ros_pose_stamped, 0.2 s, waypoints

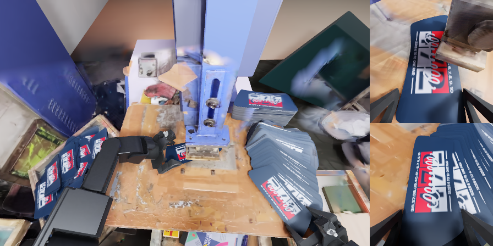R 369 -249 22, 75 28 -60, 49 -84 23, 80. L 579 123 17, 23 -72 -66, -95 -32 2, 88. Camera 304 75 595, 58 2 -81, 1 -100 -2
right_pose: {position: {x: 0.3686, y: -0.2492, z: 0.0219}, orientation: {x: -0.847, y: -0.283, z: -0.450, w: 0.015}}
right_gripper: {position: 0.0797}
left_pose: {position: {x: 0.5793, y: 0.1226, z: 0.0170}, orientation: {x: 0.742, y: -0.528, z: 0.331, w: 0.247}}
left_gripper: {position: 0.0882}

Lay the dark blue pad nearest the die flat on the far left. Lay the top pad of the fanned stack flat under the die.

right_pose: {position: {x: 0.3704, y: -0.2479, z: 0.0390}, orientation: {x: -0.838, y: -0.286, z: -0.465, w: 0.014}}
right_gripper: {position: 0.0755}
left_pose: {position: {x: 0.5849, y: 0.1288, z: 0.0282}, orientation: {x: 0.740, y: -0.525, z: 0.341, w: 0.244}}
left_gripper: {position: 0.0846}
